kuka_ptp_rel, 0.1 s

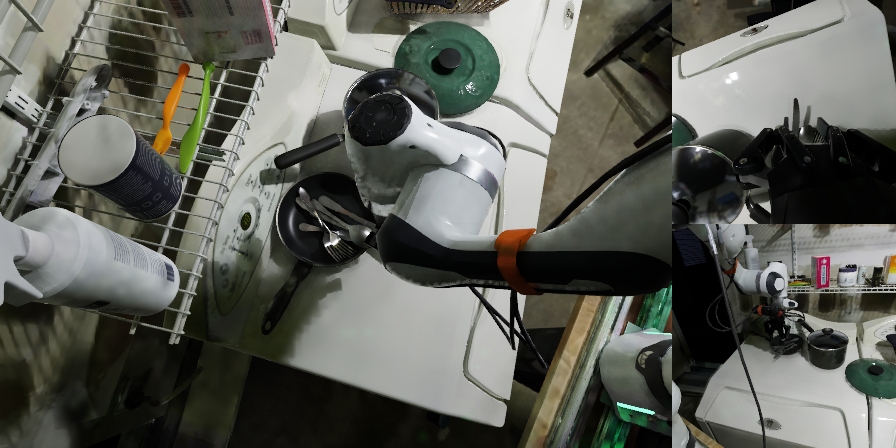R joints 2 15 0 -120 -1 123 8, 521 17 125, -22 1 -98, 7 100 -1, 49. Camera 522 235 843, 13 -23 -96, -87 -50 0

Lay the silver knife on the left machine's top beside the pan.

PTP_REL {A1 -0.15, A2 1.16, A3 -0.02, A4 0.00, A5 0.22, A6 1.08, A7 -0.40}
GRIP(37.6)
